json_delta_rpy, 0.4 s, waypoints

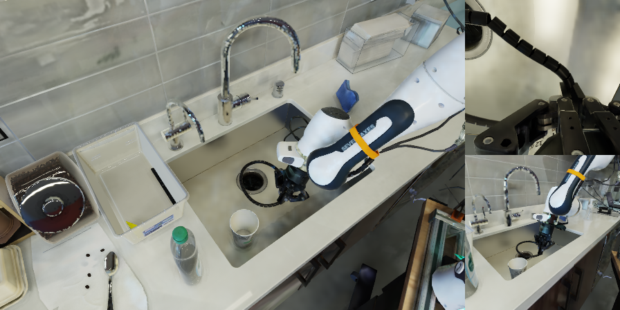R 522 -2 106, 15 27 -95, -93 37 -4, 8. Camera 412 491 931, 32 -54 -78, -86 -51 0

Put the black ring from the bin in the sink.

{"arm": {"position": {"x": 38.0, "y": 6.8, "z": -53.9}, "rotation": {"roll": 0.4, "pitch": -1.2, "yaw": 3.0}, "grip": 0.01}}
